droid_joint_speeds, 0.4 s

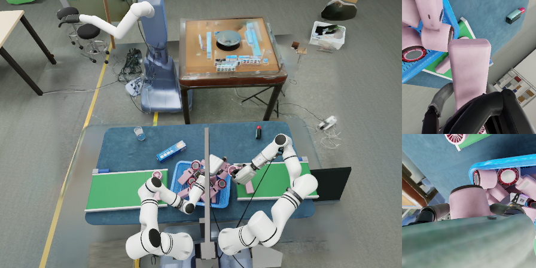R joints 44 -71 82 -59 130 109 -345, 339 -192 269, 60 26 -76, -75 52 -41, 60, tips -1 88 131, -12 135 155, -14 79 84, -31 80 76, -48 86 70. L joints -77 -107 -15 -97 45 85 52, 392 -134 238, 11 -75 -65, 72 -40 58, 44, tips 16 87 129, 34 130 146, 27 79 92, 41 82 81, 57 89 63. Camera -125 12 1394, 54 -3 -84, -8 -100 -2

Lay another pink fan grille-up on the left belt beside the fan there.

[-0.01, 0.00, 0.00, -0.01, 0.01, 0.01, -0.01, 0.17, 0.000, -0.020, 0.016, 0.001, 0.027, 0.000, 0.000, 0.000, 0.000, 0.000, 0.000, 0.000, 0.000, 0.000, 0.000, 0.01, 0.00, 0.00, 0.00, 0.01, 0.00, 0.00, 1.00, 0.000, 0.000, 0.000, 0.000, 0.000, 0.000, 0.000, 0.000, 0.000, 0.000, 0.000, 0.000, 0.000, 0.000, 0.000]
